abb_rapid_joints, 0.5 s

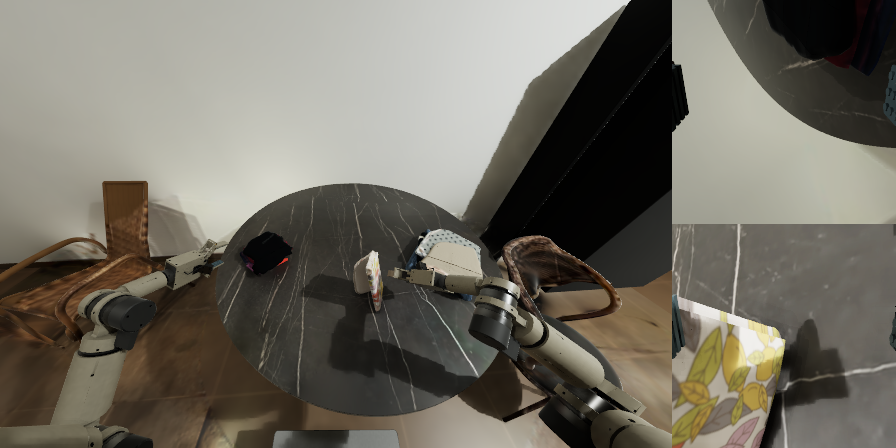R joints 148 -78 37 100 24 -77 -110, 575 -223 92, 61 36 -70, 1 -89 -46, 75. L joints -109 -89 100 -125 -7 67 109, 643 405 149, 87 -25 -43, -32 38 -87, 74. Base. Camera 166 -1 650, 79 0 -62, -1 -100 0
T_ROB_R: MoveAbsJ [147.5,-78.3,37.0,100.2,23.9,-76.6,-110.0], vmax, fine, tool0;
T_ROB_R: g_MoveTo 75.0;
T_ROB_L: MoveAbsJ [-108.5,-88.7,100.1,-125.4,-7.1,67.4,109.1], vmax, fine, tool0;
T_ROB_L: g_MoveTo 74.1;
Set_base [0.0,0.0,0.0];

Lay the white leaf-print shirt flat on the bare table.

T_ROB_R: MoveAbsJ [147.7,-79.7,39.6,100.6,23.9,-78.9,-111.9], vmax, fine, tool0;
T_ROB_R: g_MoveTo 75.6;
T_ROB_L: g_MoveTo 75.3;
